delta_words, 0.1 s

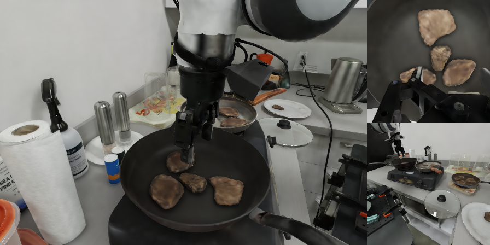R 29 245 338, -1 100 -2, -47 -3 -88, 87. Camera 481, 0 48 88, 100 -1 0

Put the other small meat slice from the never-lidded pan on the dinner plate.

R right 4 down 2 away 2 tipaway 2 tipright 1 close 1
